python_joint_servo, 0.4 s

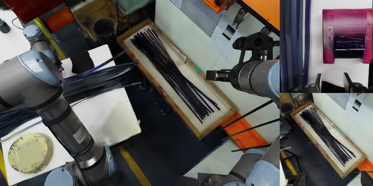R joints -41 -53 -111 -86 70 44, 369 -227 512, 47 3 -88, 3 -100 -2, 88. L joints -57 -126 -97 -47 90 -84, 605 546 69, 0 0 -100, 89 46 0, 40. Camera 77 -1 1072, 36 6 -93, 8 -100 -4
right.servo_j([-0.709, -0.927, -1.929, -1.499, 1.223, 0.769])
right.gripper.move(0.088)
left.servo_j([-0.987, -2.203, -1.693, -0.818, 1.570, -1.474])
left.gripper.move(0.040)

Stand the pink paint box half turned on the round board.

left.servo_j([-0.979, -2.247, -1.720, -0.749, 1.570, -1.466])
